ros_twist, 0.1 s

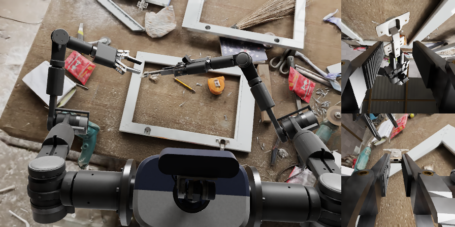R 532 108 142, -2 92 -39, 77 -24 -59, 16. L 540 225 150, -5 -86 -50, 100 -2 -7, 39. Camera -41 46 1296, 31 2 -95, 6 -100 0

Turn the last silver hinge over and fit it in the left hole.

right_twist: {linear: {x: 0.005, y: 0.002, z: 0.002}, angular: {x: 0.04, y: -1.80, z: 0.77}}
right_gripper: {position: 0.000}
left_twist: {linear: {x: 0.000, y: 0.000, z: 0.000}, angular: {x: 0.00, y: 0.00, z: 0.00}}
left_gripper: {position: 0.041}
